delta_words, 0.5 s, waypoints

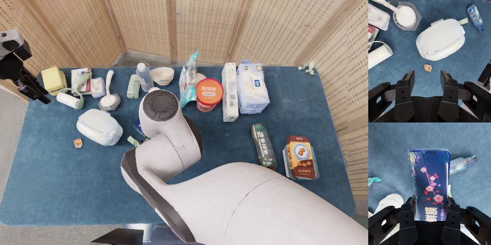R -98 670 203, -17 98 12, -59 0 -81, 41. L -454 579 306, 24 95 -21, 56 -32 -77, 42. Camera 839, 1 94 34, 100 -1 0

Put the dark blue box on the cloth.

R right 195 down 38 near 52 cw 4 close 40 L right 99 down 74 away 51 tipnear 25 ccw 13 tipright 21 open 1
